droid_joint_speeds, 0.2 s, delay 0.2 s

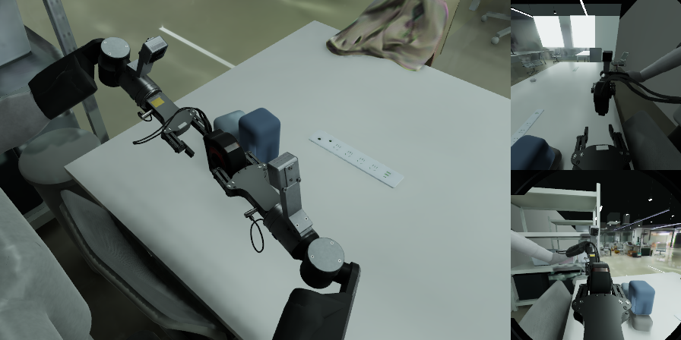R joints 22 36 -24 -94 50 6 59, 423 -11 311, 11 98 14, 99 -11 -3, 42. L joints -33 46 22 -96 -33 28 -74, 432 93 276, 8 -92 -38, -99 -10 3, 51. Camera 81 -425 853, 48 48 -73, 70 -71 0

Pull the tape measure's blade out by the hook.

[-0.05, -0.22, 0.01, 0.24, 0.11, -0.35, 0.20, 1.00, -0.26, -0.15, 0.23, 0.34, 0.02, -0.30, -0.32, 0.29]
